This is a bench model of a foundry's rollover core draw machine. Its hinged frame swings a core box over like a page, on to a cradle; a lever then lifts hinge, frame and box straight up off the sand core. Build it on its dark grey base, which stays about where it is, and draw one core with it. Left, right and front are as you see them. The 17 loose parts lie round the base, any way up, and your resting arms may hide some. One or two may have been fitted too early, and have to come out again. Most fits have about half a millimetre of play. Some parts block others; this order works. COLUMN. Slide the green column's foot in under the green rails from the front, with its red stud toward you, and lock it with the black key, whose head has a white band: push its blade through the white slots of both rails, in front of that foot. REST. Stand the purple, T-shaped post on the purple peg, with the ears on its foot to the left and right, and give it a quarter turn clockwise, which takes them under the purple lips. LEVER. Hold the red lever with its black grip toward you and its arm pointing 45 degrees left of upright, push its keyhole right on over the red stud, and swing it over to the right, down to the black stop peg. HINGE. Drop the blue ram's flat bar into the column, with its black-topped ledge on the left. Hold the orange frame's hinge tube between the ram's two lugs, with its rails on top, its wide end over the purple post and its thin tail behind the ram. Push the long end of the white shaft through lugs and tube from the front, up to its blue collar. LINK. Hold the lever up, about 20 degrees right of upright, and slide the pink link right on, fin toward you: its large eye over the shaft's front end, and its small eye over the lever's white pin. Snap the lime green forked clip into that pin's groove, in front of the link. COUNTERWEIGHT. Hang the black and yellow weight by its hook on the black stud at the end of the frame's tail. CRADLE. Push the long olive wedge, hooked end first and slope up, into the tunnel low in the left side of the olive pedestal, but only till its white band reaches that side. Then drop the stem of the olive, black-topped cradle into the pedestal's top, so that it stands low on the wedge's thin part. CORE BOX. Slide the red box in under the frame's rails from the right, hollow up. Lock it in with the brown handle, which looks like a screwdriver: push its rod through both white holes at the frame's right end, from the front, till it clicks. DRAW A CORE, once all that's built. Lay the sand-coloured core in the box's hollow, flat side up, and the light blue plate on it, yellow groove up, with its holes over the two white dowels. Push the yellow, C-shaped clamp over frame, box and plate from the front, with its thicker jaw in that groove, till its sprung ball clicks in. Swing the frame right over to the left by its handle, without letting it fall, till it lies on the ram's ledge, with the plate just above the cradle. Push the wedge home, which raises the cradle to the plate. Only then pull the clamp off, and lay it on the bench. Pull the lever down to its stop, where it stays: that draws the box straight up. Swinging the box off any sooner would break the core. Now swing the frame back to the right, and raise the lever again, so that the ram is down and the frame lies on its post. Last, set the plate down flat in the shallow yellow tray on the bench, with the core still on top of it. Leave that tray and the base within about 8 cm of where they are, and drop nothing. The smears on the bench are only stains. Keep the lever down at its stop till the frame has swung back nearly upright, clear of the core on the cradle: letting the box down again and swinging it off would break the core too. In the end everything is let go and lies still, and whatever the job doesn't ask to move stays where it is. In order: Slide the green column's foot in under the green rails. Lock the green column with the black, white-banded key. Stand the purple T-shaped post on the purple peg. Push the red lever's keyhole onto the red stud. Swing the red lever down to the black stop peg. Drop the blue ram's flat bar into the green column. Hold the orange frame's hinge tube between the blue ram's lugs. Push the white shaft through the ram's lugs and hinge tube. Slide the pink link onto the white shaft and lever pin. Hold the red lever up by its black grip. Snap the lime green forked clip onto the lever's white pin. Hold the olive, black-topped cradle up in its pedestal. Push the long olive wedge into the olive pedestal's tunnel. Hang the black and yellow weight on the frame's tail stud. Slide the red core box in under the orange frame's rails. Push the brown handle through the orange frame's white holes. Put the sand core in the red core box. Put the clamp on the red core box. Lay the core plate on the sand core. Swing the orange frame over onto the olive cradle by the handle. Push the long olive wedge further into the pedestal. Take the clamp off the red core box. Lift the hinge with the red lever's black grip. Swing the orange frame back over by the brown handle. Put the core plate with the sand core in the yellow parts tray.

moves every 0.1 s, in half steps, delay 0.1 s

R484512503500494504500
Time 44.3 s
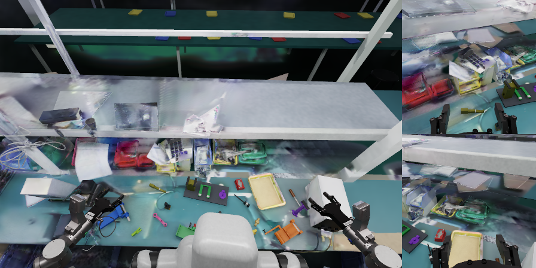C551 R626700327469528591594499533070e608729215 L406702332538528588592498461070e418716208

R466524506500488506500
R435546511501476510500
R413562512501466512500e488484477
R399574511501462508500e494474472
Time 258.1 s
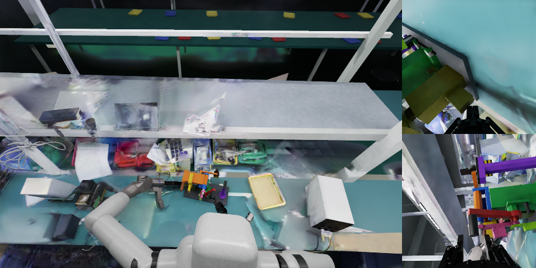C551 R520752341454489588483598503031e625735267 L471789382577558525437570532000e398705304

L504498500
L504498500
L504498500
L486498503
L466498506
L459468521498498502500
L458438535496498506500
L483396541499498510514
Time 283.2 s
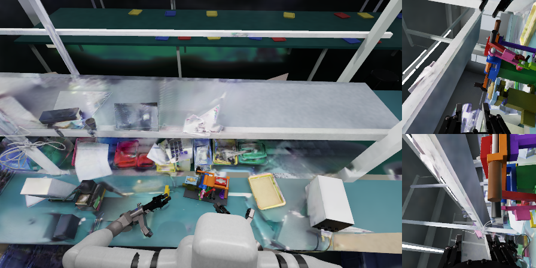C551 R519741331431465564471594520038e630729260 L457753347587472540533594493031e387712273

R485446491543460491508
R478446502545460487506e503494538
R473448514547462483508e495502546
R468450524547464479506
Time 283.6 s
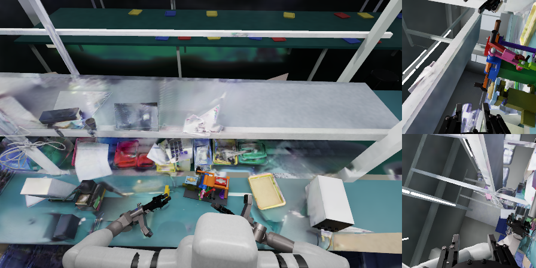C551 R515731329414458528470587539047e632726269 L457753347587472540533594493031e387712273

R460454533546468473508
R459456539546472471506
R457460543546474467508
R453466547546476465506
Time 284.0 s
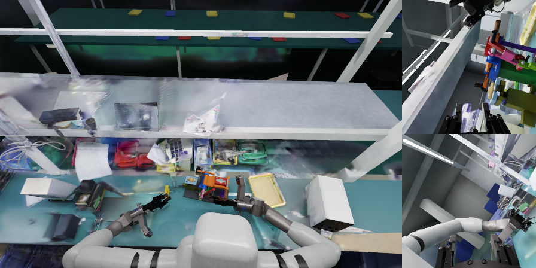C551 R506725335403476496478579558056e628726283 L457753347587472540533594493031e387712273

R453474551543478461507
R454480553541480459505
R456492555541484457507
R456500557541488455505e444464592
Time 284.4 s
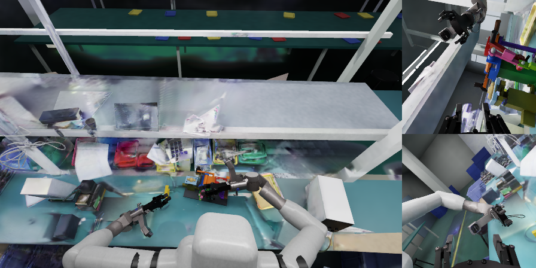C551 R497723345403510479490564576064e620721302 L457753347587472540533594493031e387712273

R458512557539490453507e442458584
R460516557539492455505
R466532557537494453500
R470542554537496451500
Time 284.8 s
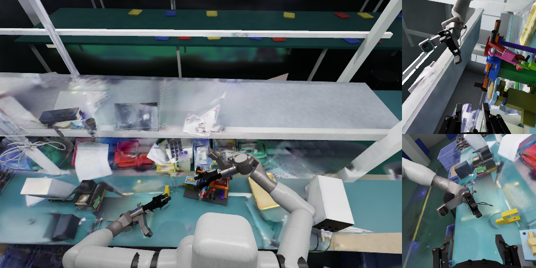C551 R490729356414548482504542591069e608712318 L457753347587472540533594493031e387712273

R476558558537500449500
R480568558537502449500
R488578555533504452500
R492580551531504456500
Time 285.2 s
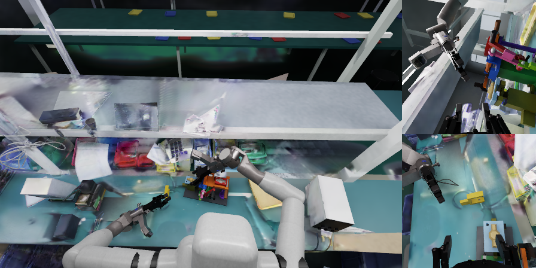C551 R487743369437578499517514598069e597702327 L457753347587472540533594493031e387712273

R497564536524504466500
R496548522516502477500e469476514
R499524512509500489500e484480507
R500508504
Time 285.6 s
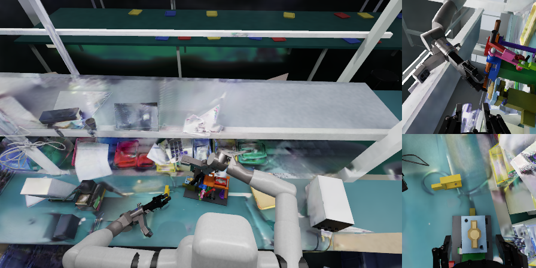C551 R487753374452587511520499598069e590699330 L457753347587472540533594493031e387712273

hold
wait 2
R492514505
R486528505
R480540503
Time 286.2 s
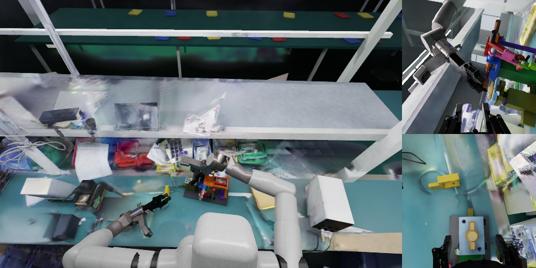C551 R486755375451587512520498598069e589699330 L457753347587472540533594493031e387712273

R476546504
R478542502e476502504
R482536501e480498503
R492518503500498498460
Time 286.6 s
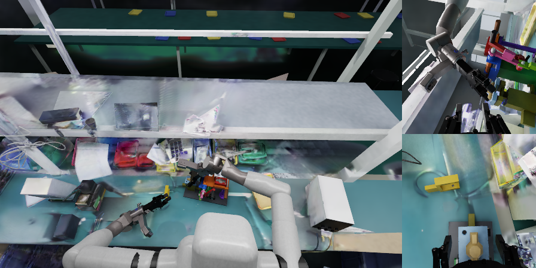C551 R482763376452587511520498598069e585701331 L457753347587472540533594493031e387712273

R496506500498500500460
R498500500500500500460
R498500500500500500460
R498500500500500500460
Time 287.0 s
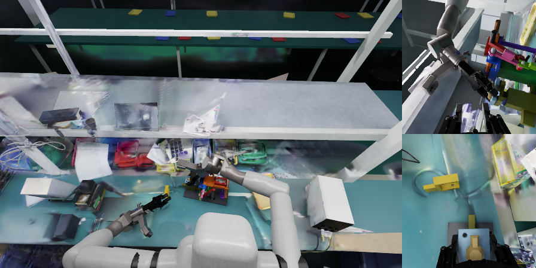C551 R481764376452587511519498598048e584700331 L457753347587472540533594493031e387712273

R498500500500500500460
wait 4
R500484500
R500466500
R502440500
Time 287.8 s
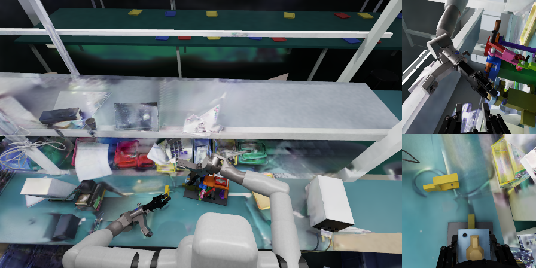C551 R481762376452587511520498598048e584699331 L457753347587472540533594493031e387712273

R508428499
R518422503500502502490
R526422502
R536424503502504502490e536444494
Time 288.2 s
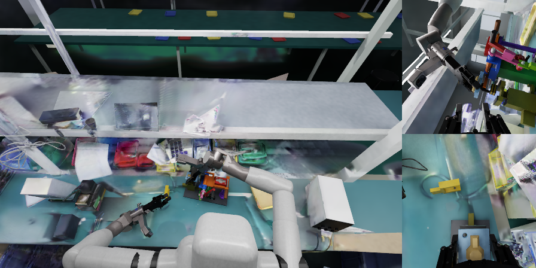C551 R484748376452587510520499598048e588692331 L457753347587472540533594493031e387712273

R544428503e541440491
R559438506
R562444502502502498490
R570456501500504498490
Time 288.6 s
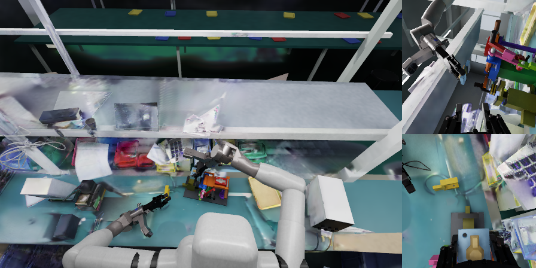C551 R494735376452587512522499598048e596683329 L457753347587472540533594493031e387712273

R572460501
R578470503500504500490e562460466
R578476503e559460462
R582482502502504500490
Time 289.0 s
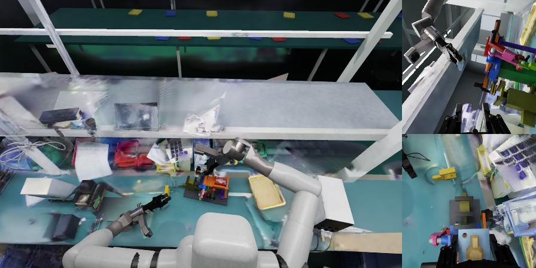C551 R509729375452587512523500597048e607677323 L457753347587472540533594493031e387712273

R582486500
R582494500
R582498500500504500490
R582504500
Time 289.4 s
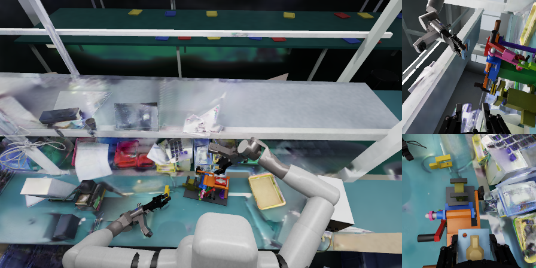C551 R525727375452587513525499597048e618674315 L457753347587472540533594493031e387712273

R582506498
R582510498
R582514498500504500490
R580518498
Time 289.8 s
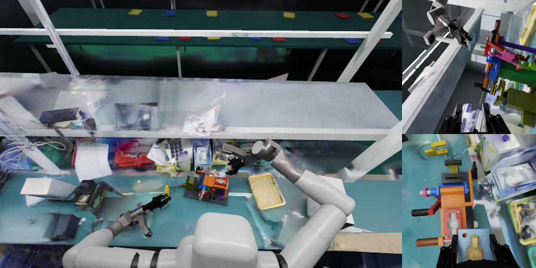C551 R541729375452587514526499597048e626675307 L457753347587472540533594493031e387712273

R578522499
R578524499500504500490
R578528499
R576532497
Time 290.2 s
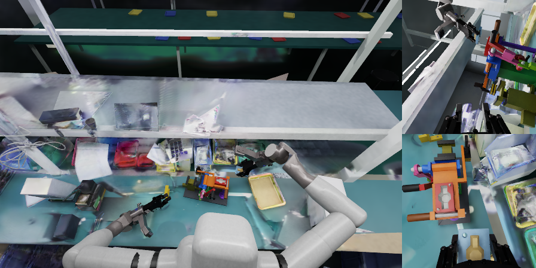C551 R556734375452587515527499596048e632677299 L457753347587472540533594493031e387712273

R576534499
R576540499498504500490
R574542499
R570546495498504500490
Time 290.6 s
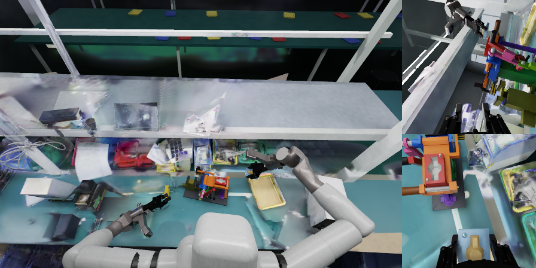C551 R570741375452587515528499596048e636680292 L457753347587472540533594493031e387712273

R568548497
R564554496498504500490
R562556496
R560560496498504500490
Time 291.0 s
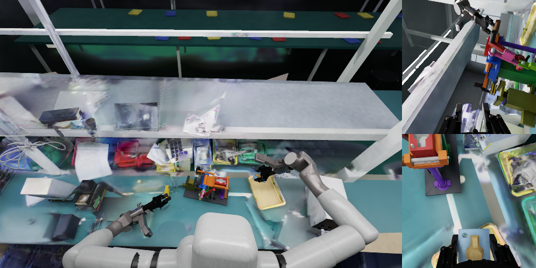C551 R583751375452587516529499596048e638683288 L457753347587472540533594493031e387712273

R558562496
R554568496498504500490
R550570497e504526494
R544574493498504500490e502526498
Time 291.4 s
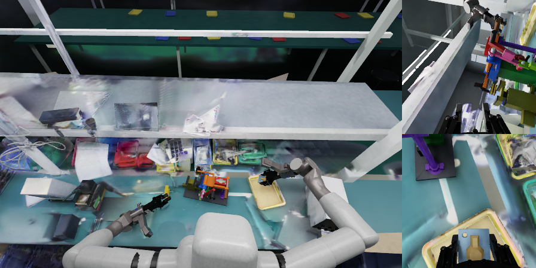C551 R593763375453587516531499595048e639686287 L457753347587472540533594493031e387712273

R538576493
R530578494498504500490
R524580494
R514570493
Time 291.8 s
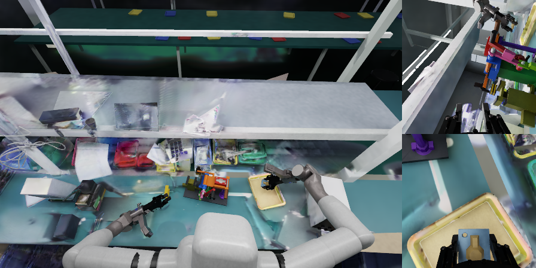C551 R599778375453586518533498594048e638691288 L457753347587472540533594493031e387712273

R510560493
R504532496
R502512496
hold
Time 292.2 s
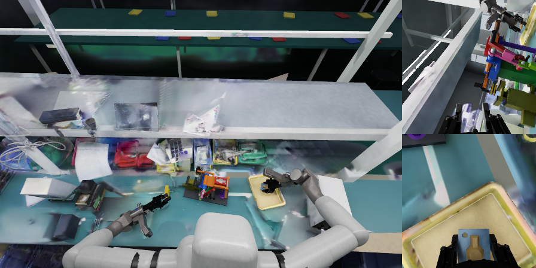C551 R601786374453587517533499594048e637693290 L457753347587472540533594493031e387712273

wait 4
R500518500
R500534500
R502544496
R504546496500498502490
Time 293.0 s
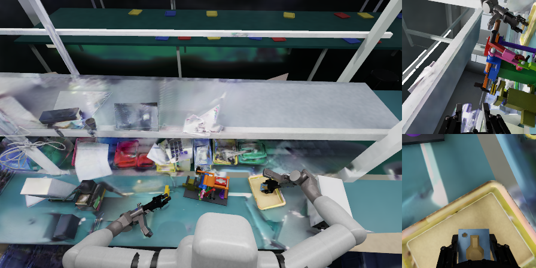C551 R601791374453586517533499594048e636694292 L457753347587472540533594493031e387712273

R504536496
R504528496
R500512500
R500504500
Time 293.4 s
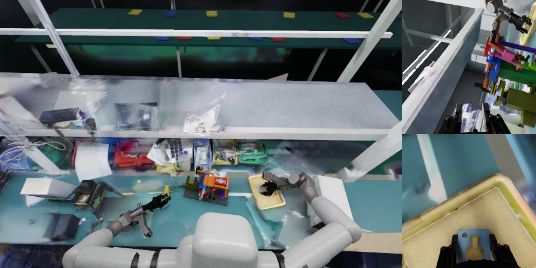C551 R601796374452586517532499595048e635696294 L457753347587472540533594493031e387712273

hold
hold
R502502498498500498517
R502502498498500498517
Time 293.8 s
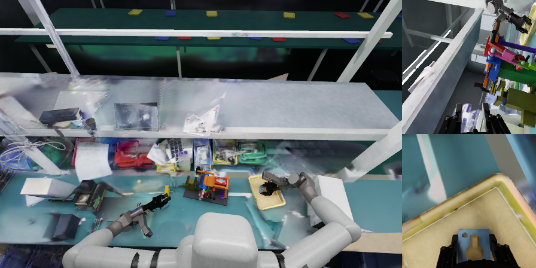C551 R601796374452586517532499595048e635696294 L457753347587472540533594493031e387712273

R500502500500500500515
R502500500500502500505
hold
hold
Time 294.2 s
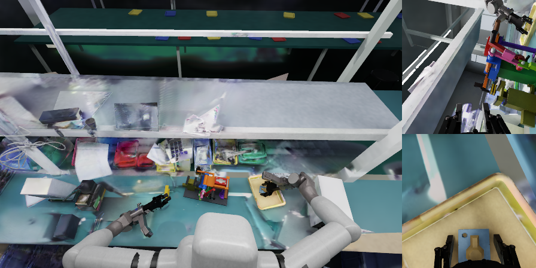C551 R601796374452586517533500595064e635696294 L457753347587472540533594493031e387712273

hold
R508482497
R514462495
R524434496
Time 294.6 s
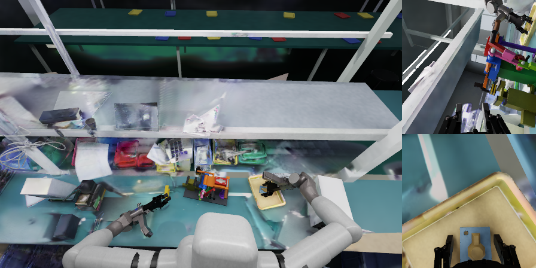C551 R602793373452586516533501594064e636695292 L457753347587472540533594493031e387712273

R528416496
R524424500
R518438501
R508466501
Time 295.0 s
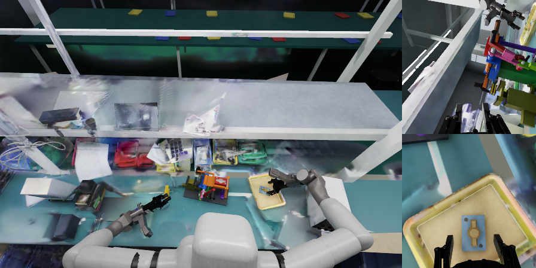C551 R607780371452586516533501594064e639691287 L457753347587472540533594493031e387712273

R502486506
R498496502
hold
hold
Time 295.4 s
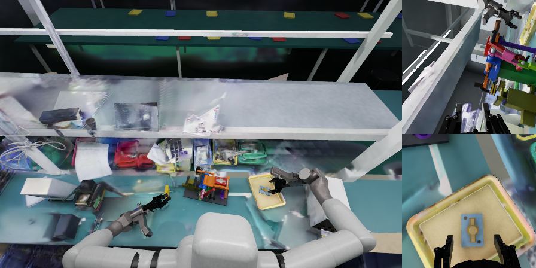C551 R608778371452586517533500594064e640691285 L457753347587472540533594493031e387712273

hold
hold
hold
hold
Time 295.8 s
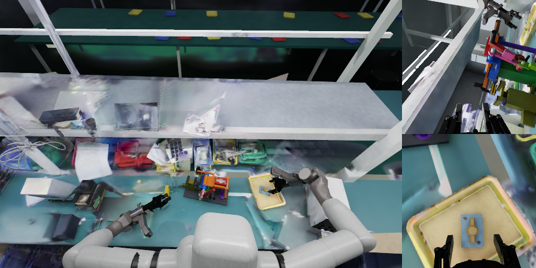C551 R607778372452586517533500594064e640691285 L457753347587472540533594493031e387712273

hold
hold
hold
hold
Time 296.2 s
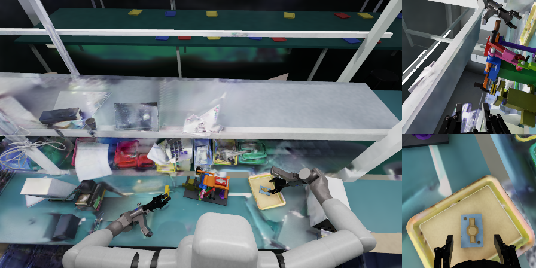C551 R607778372452586517533500594064e640691285 L457753347587472540533594493031e387712273

hold
hold
hold
hold
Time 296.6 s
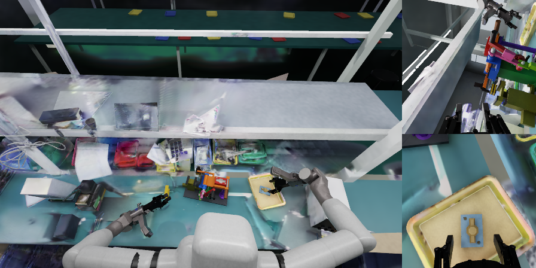C551 R607778372452586517533500594064e640691285 L457753347587472540533594493031e387712273

done
